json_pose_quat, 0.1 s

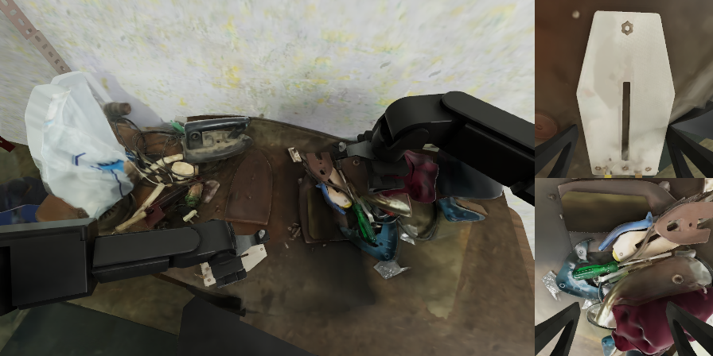R 497 -212 172, 1 0 -100, 100 0 1, 85. L 342 114 12, 0 -1 -100, -94 -33 0, 85. Base. Camera 219 23 633, 50 -1 -87, 0 -100 1
{"right": {"position": [0.497, -0.212, 0.172], "rotation": [0.002, 0.706, 0.709, 0.004], "gripper": 0.085}, "left": {"position": [0.342, 0.114, 0.012], "rotation": [0.003, 0.817, -0.577, 0.005], "gripper": 0.085}, "base": [0.000, 0.000, 0.000]}

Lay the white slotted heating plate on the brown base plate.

{"right": {"gripper": 0.084}, "left": {"position": [0.339, 0.114, 0.006], "rotation": [0.006, 0.816, -0.577, 0.001], "gripper": 0.080}}
